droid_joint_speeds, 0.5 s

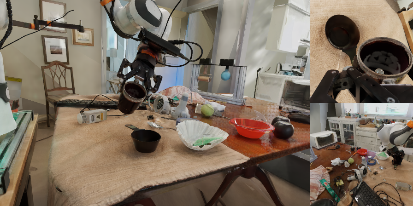R joints -12 11 7 -130 -28 109 -66, 394 -136 140, -46 -40 -79, -88 29 37, 74. Camera 199 -655 243, 46 86 -22, 89 -45 6

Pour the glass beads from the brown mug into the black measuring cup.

[-0.34, 0.27, -0.02, 0.33, 0.44, -0.16, -0.83, 0.61]
